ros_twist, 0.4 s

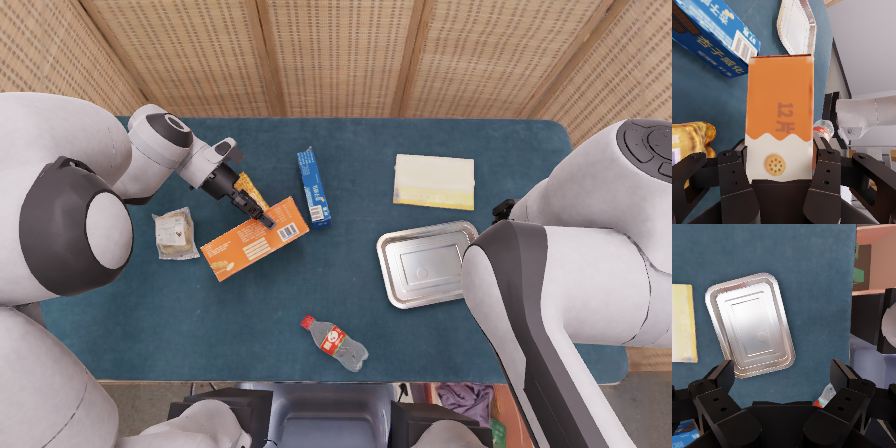R 329 -245 315, 0 -2 -100, -100 -2 0, 85. L 451 171 109, -44 -76 -48, -45 -27 85, 44. Camera 163 -7 873, 36 3 -93, 8 -100 0

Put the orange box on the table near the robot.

right_twist: {linear: {x: 0.000, y: 0.000, z: 0.000}, angular: {x: 0.00, y: 0.00, z: 0.00}}
right_gripper: {position: 0.085}
left_twist: {linear: {x: -0.195, y: 0.013, z: -0.056}, angular: {x: 0.21, y: -0.27, z: -0.29}}
left_gripper: {position: 0.042}
